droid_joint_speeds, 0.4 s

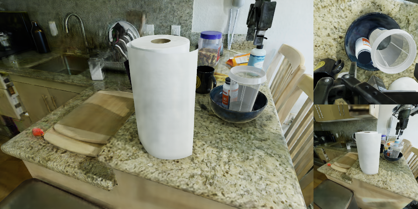R joints 5 -1 -6 -100 5 95 -44, 537 7 240, -7 7 -100, -64 76 10, 88. Camera 272 575 383, 67 -51 -53, -62 -79 -2

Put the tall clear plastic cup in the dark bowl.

done
